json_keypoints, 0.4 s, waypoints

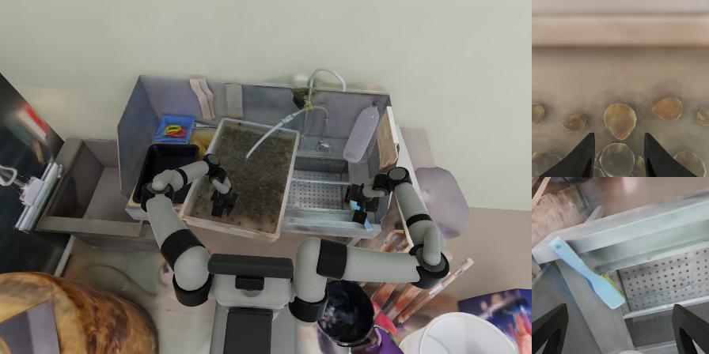R 328 -373 277, 0 -1 -100, 32 95 0, 70. L 336 144 137, -37 7 -93, 18 98 0, 33. Camera -152 -21 1277, 51 0 -86, 4 -100 3
{"right": {"points": [328.2, -372.8, 397.3, 314.3, -416.1, 277.5, 342.7, -330.9, 277.1]}, "left": {"points": [379.9, 135.5, 248.7, 340.6, 169.8, 137.4, 330.9, 117.8, 137.4]}}

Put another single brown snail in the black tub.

{"right": {"points": [327.8, -372.9, 396.8, 313.3, -416.5, 277.1, 342.3, -331.4, 276.4]}, "left": {"points": [370.2, 138.9, 224.0, 330.8, 172.8, 112.5, 321.5, 119.1, 112.8]}}
